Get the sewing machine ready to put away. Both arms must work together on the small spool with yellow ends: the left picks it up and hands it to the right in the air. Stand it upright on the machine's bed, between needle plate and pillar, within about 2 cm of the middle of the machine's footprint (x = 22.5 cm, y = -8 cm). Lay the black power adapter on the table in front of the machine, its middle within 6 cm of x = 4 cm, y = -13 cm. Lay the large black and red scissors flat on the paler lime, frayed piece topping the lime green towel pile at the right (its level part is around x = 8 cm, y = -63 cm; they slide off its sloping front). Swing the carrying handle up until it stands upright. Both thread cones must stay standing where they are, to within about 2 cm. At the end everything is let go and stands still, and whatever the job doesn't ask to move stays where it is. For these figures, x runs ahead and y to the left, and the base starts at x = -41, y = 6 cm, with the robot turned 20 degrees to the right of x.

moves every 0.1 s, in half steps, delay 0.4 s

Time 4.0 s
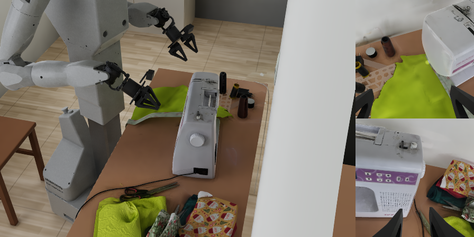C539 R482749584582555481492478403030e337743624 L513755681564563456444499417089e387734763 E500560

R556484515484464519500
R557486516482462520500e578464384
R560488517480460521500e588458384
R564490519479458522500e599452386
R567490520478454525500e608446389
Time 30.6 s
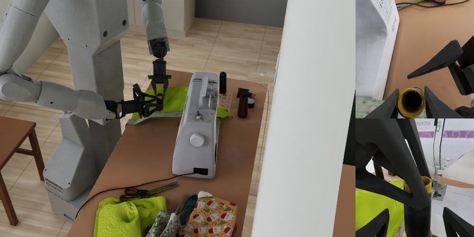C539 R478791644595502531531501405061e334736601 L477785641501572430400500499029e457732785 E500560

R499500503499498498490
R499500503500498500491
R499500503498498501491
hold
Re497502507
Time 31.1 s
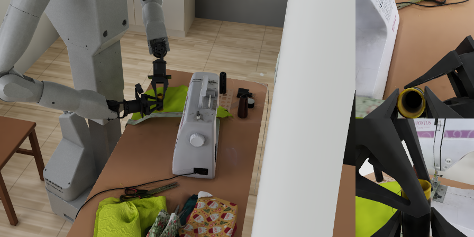C539 R479791644595503531531501405032e335737601 L477785641501572431400500499029e457732785 E500560

Re497502509
hold
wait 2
L498500501501500502519
L498498501501500502519
R502498496 L500498500500500500514
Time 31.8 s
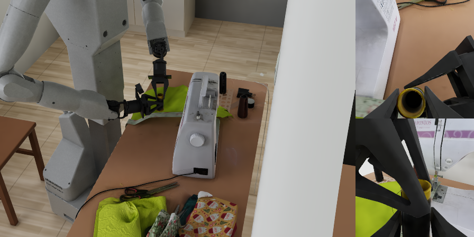C539 R479791644595503532532500405032e335737601 L478785641502572431400501498029e457732785 E500560

R503496491
R503496493
R503498493
R501500494
R502500496 L501480519
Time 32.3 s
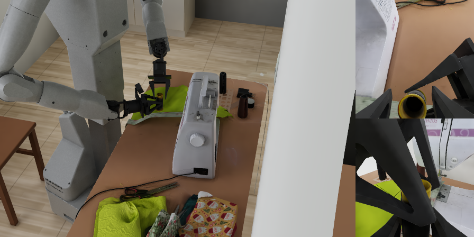C539 R479791645594504534534499406032e335737602 L477785641501572431400500499047e457732785 E500560

L500460539
L510454556503498501528
L507468568507496503529
L507468568504494502517
R505502489502506499490 L524482566505488504500
R507506478502514499490 L534498564509484506500
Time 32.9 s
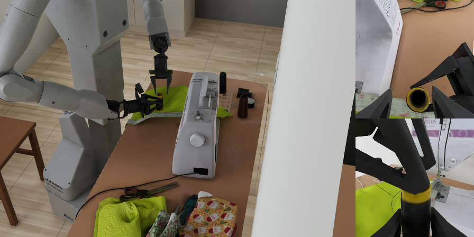C539 R479791645594503533533499406032e335737602 L480777645502571430400501498058e458728790 E500560

R509508474500516500490 L545508562509480506500
R502508492500508500490 L523508540505488504500e505474525
R506508484500512500490 L520510540505490504500e509472523
R512512468500522500490 L532508546507486507500
R516512460500526500490 L562504555508478502500
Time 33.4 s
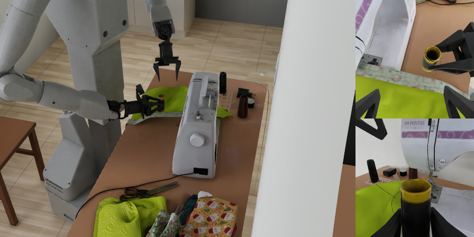C539 R481791640597503526526500403032e335738604 L489772660508574433401498486075e458720800 E500560

R509510484500514500490 L526512538508488504500
R511510485500514500490 L517516539507488507500e507478517
R517512469500520500490 L534512547507484507500e509474520
R523514460500526500490 L557510558509480503500
R516508481500516500490 L537510540506486501500
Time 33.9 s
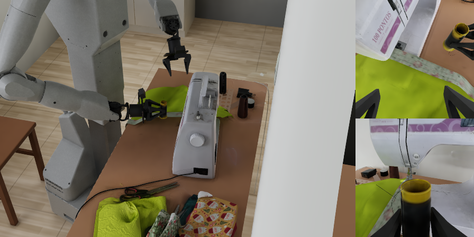C539 R483794633599503510510500400032e336740608 L499772669515577438404498473075e457715805 E500560

R528508488500510500490 L523516537506488505500e507480514
R544512482500510500490 L530516545506484508500e511476517
R557514470500514500490 L554512558511480505500
R547500480500510500490e538518527 L543508541507486500500
R552496491e539516522 L526514535506488505500e514480510
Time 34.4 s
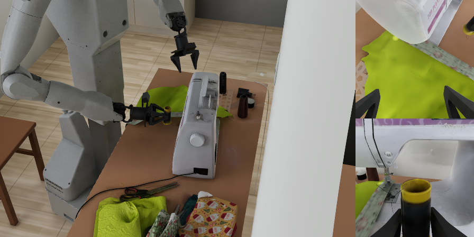C539 R488796626600502495495500400032e340743614 L508773678519580443408494461075e458711809 E500560

R557502495 L531520542506484508500e518476512
R565510499 L557516555509480503500
R548498499 L543510538507486500500
R549494501 L531516532505486504500e522482507
R553502500 L535524537506484508500e529478507
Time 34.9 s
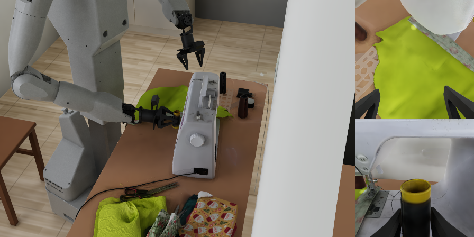C539 R499799621599504487487500401032e349747619 L518775688523584451415492448075e460707811 E500560

R561510497 L561520550509482506500
R546502503 L555508535507486500500
R534496503 L543514524504486502500e529486500
R528504505 L541526528505484507500e535484498
R527512504 L564526541509482503500
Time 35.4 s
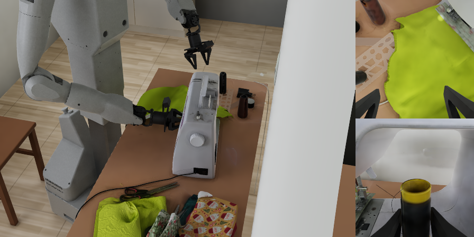C539 R512801619599504487487499401032e360749620 L530779699527587460424494435075e464704812 E500560

R518508505 L560508531508486497500
R510504508 L546516517503488501500e530494491
R505504507 L544532518503486505500e537496487
R503506508 L563540532508482504500
R500508507 L562512520506486498500
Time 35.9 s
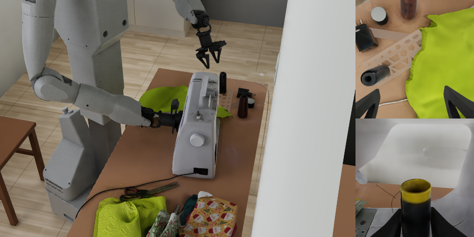C539 R518801618599504487487499401032e367750621 L544782706532589468434497425075e470703810 E500560

R501504509 L548520506503488501500e530506480
R501500509 L544536504502488503500e535510474
R501500509 L560550517507484503500
R501500509 L561518511503488498500
R501500509 L550520499501490502500e527512472
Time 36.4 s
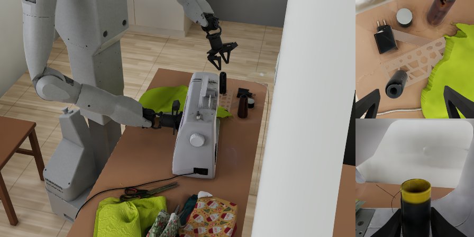C539 R519802618599503487487499401032e369750621 L553788709531591474442496418075e475705806 E500560

R500500507 L540534502502490503500e531510471
R500500507 L548540513505486504500
R499502506 L554520509503488498500
R499502503 L535512498502492499500
L519516499e523496487
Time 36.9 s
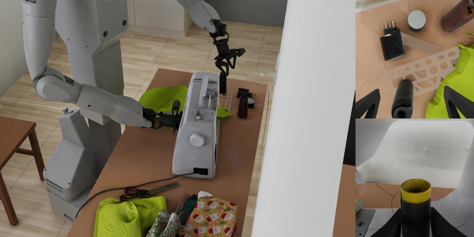C539 R519802618599503487487499401032e369750621 L562800712529594481450498413075e480709800 E500560

L511520502502496503500e525490490
L520512508
L533500509501494497500
L522504504
L512512504501496502500e516494491
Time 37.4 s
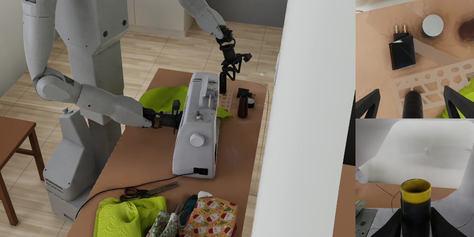C539 R519802619599503487487499401032e369750621 L568806712529594484456499410075e485712794 E500560

L508514502e519492492
L514508503503496501500
L519496506
L509498503
hold
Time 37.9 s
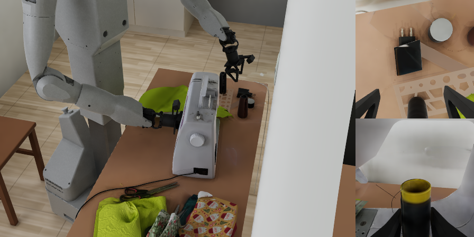C539 R519802619599503488488499401032e369750621 L572808713529595486458499409075e488711793 E500560

L497504499
L497504499
L497504499
hold
hold
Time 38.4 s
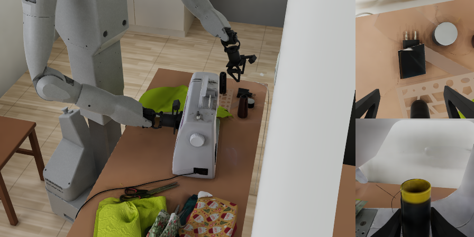C539 R519802619599503488488499401032e369750621 L576806714531594487460501408075e489711792 E500560

hold
hold
R498500501499500498525
R498500501499500498525
R500500500500500500518
hold
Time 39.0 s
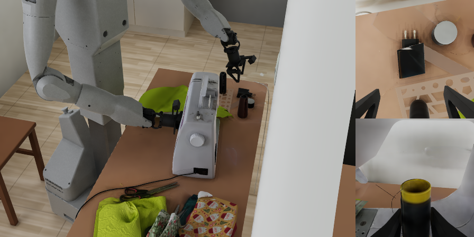C539 R519802619599503488488499401032e369750621 L575807714531594488460501408075e489711792 E500560

hold
hold
hold
R484498501
R467496505
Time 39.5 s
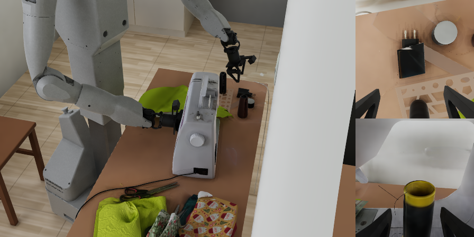C539 R519802619599503488488499401055e367750621 L575807714531594488460501408075e489711792 E500560

R444492510
R421502508
R422508507
R424508506
R425500508
R421494508
R443498502e448488506
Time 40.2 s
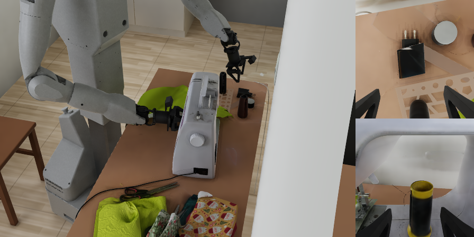C539 R508799621599502488488500401055e358749620 L575807714531594488460501408075e489711792 E500560

R446508481500498510495e449484489
R445506458499496516495
R446498452496494515500
R457506423493492522500
R471514415495490528500
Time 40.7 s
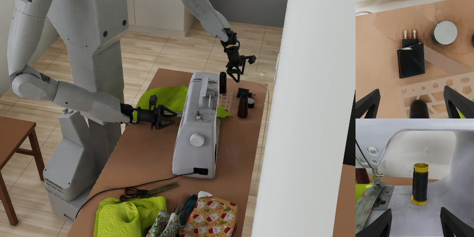C539 R493800624599505489489500401054e344745617 L575807714531594488460501408075e489711792 E500560

R484504424494492523500
R490498417494492519500
R488502419494490523500
R487504429496492522500e493478454
R488500419493492522500e494476453
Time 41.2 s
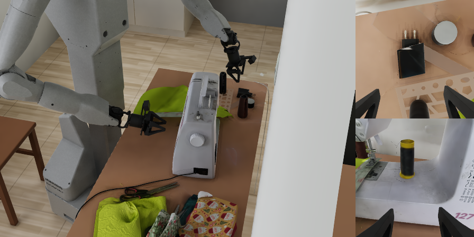C539 R483802611597524497498496400051e335739606 L575807714531594488460501408075e489711792 E500560

R486504415495490525500
R487502429496490522500
R488498416493492522500
R487500414493490524500
R490500425495492521500
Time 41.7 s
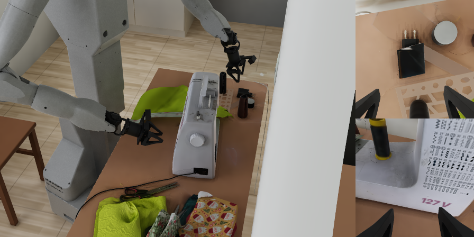C539 R480805597590544506510495401051e334733594 L575807714531594488460501408075e489711792 E500560

R491498419493492522500
R485504418495490525500
R487502424496492522500
R489500420493492522500e520480465
R484506426494490526500e524482464
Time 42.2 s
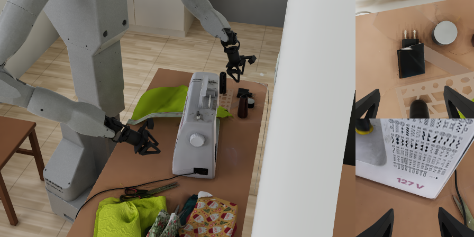C539 R477806581578561512520494402051e336726582 L575807714531594488460501408075e489711792 E500560

R487506431496492522500
R489502435496492519500
R491500434494492519500
R489502442494494519500
R493500454496494515500
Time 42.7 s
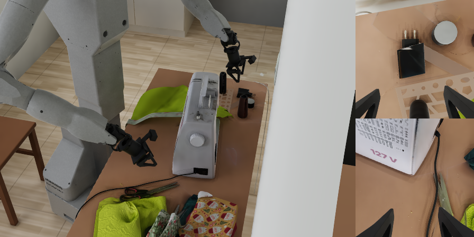C539 R473808565563576517529497404051e341722573 L575807714531594488460501408075e489711792 E500560

R496500469498496508500
R495502475497498507500
R493504476498498508500
R491506480498498508500
R495500479497498507500
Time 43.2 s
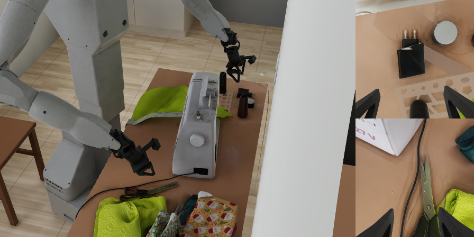C539 R472809554551584518535499406051e347718567 L575807714531594488460501408075e489711792 E500560

R496498481499498506500
R495502482499498506500
R493504478497498507500
R494502487
R497500492
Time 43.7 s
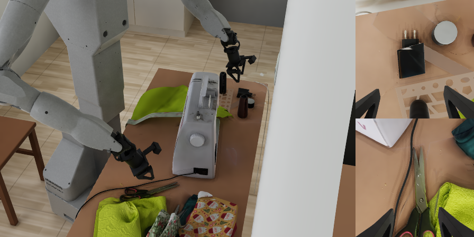C539 R470809550546587519537500407051e349717565 L575807714531594488460501408075e489711792 E500560

R497500495
R498500497
R498500497
R496500498
R498500497
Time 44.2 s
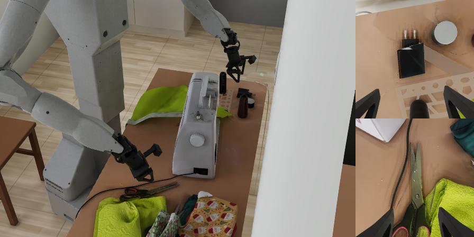C539 R470810548544588518538500408051e350717564 L575807714531594488460501408075e489711792 E500560

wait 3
R503522501500500500494
R507544503500500500494
R509562506
R518562519
R519552516
R517532508
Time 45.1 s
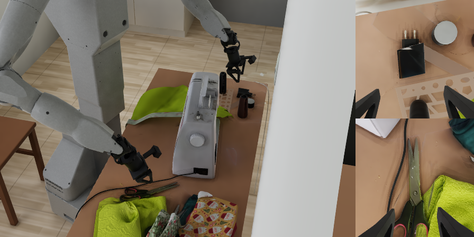C539 R469812546543589517538500407046e351717564 L575807714531594488460501408075e489711792 E500560

R514524503
R510520500
R510522500
R511518505
R513514508
